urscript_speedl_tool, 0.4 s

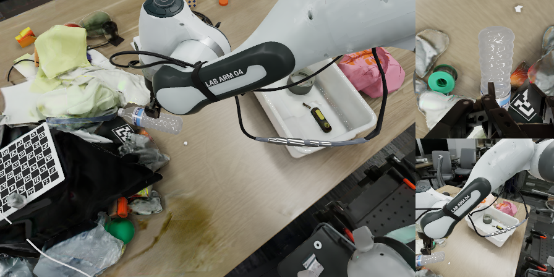R -134 670 432, -16 99 2, -27 -2 -96, 42. Camera 794, 0 89 45, 100 0 0

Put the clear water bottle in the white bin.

speedl(in_tool([-0.003, 0.001, 0.021, 0.01, 0.00, -0.01]), a=5)
rq_move(132)
